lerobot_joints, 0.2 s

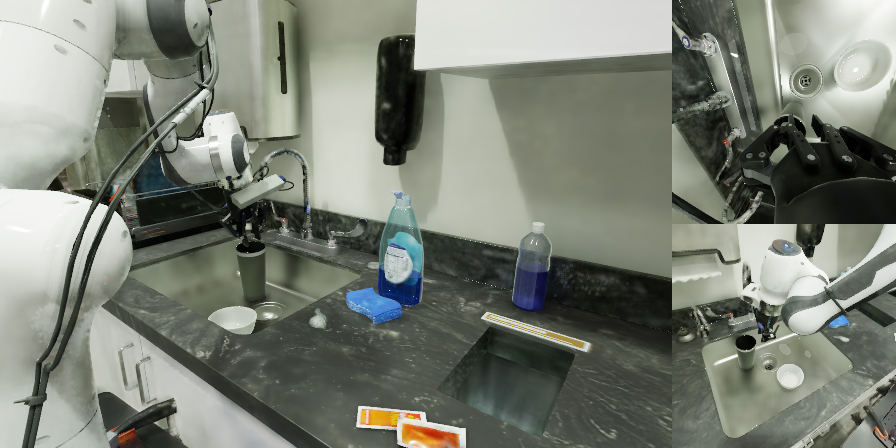R joints 20 28 9 -108 -18 150 -38, 617 325 64, 26 4 -97, -95 19 -25, 38. Camera -107 -454 405, 79 54 -28, 56 -83 -1
{"j1.pos": 20.5, "j2.pos": 28.1, "j3.pos": 8.6, "j4.pos": -108.0, "j5.pos": -17.8, "j6.pos": 149.7, "j7.pos": -38.1, "grip.pos": 43}

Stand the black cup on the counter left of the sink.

{"j1.pos": 22.7, "j2.pos": 33.1, "j3.pos": 9.7, "j4.pos": -100.5, "j5.pos": -8.6, "j6.pos": 146.6, "j7.pos": -24.0, "grip.pos": 43}
